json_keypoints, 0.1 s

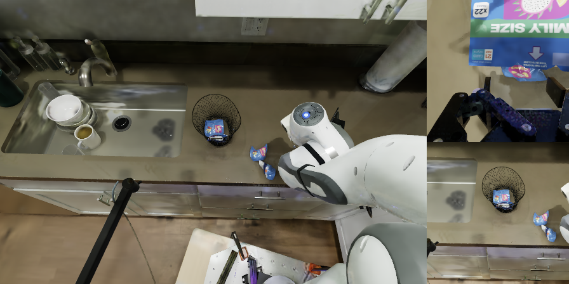R 478 17 50, 22 -28 -93, -97 -3 -22, 76. Camera 41 236 813, 45 14 -88, 29 -96 0
{"arm": {"points": [451.7, 50.7, 162.1, 525.0, 18.1, 60.7, 431.1, 15.3, 39.5]}}

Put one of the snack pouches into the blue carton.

{"arm": {"points": [454.2, 79.1, 185.2, 514.5, 52.8, 73.9, 419.3, 61.5, 61.9]}}
